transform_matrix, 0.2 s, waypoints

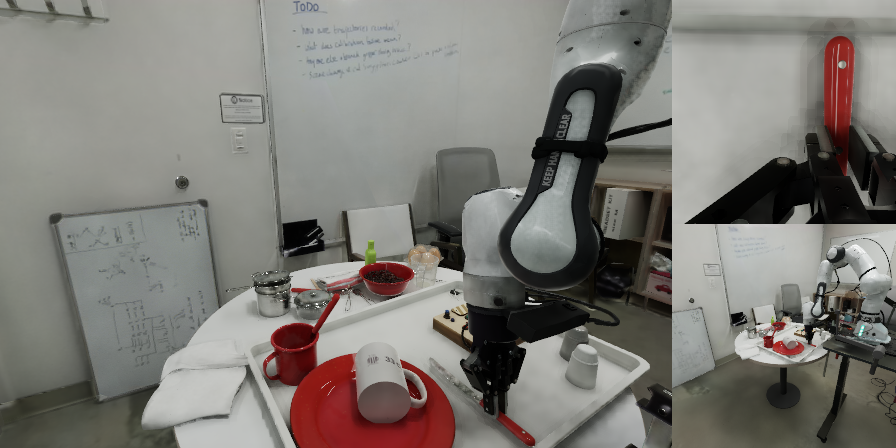R 383 67 26, -22 11 -97, 3 99 11, 13. Camera 127 485 445, 85 -46 -26, -48 -87 -3
matrix: -0.975 0.031 -0.221 0.383 0.006 0.994 0.113 0.067 0.223 0.109 -0.969 0.026; gripper: 0.013

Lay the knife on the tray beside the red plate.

matrix: -0.974 0.030 -0.223 0.383 0.005 0.994 0.112 0.067 0.225 0.108 -0.968 0.025; gripper: 0.028
